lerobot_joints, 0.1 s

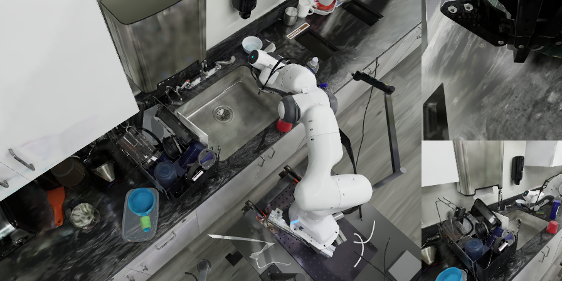R joints -34 71 2 -58 -63 125 -152, 596 -568 164, -20 -72 -67, 29 61 -74, 0. Camera 49 510 1491, 34 -31 -89, -67 -74 0
{"j1.pos": -34.5, "j2.pos": 70.6, "j3.pos": 2.1, "j4.pos": -57.7, "j5.pos": -63.4, "j6.pos": 125.1, "j7.pos": -152.2, "grip.pos": 0}

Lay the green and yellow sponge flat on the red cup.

{"j1.pos": -35.8, "j2.pos": 65.6, "j3.pos": 5.5, "j4.pos": -65.0, "j5.pos": -65.6, "j6.pos": 126.6, "j7.pos": -151.9, "grip.pos": 0}
